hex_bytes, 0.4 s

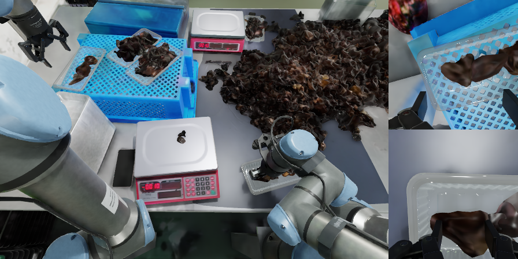R 263 730 183, 0 100 0, 95 0 30, 50. L -486 481 541, 0 100 0, 42 0 91, 87. Camera 759, 0 89 46, 100 0 0

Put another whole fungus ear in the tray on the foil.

7FB80480A8008008003EA800800800800800800013
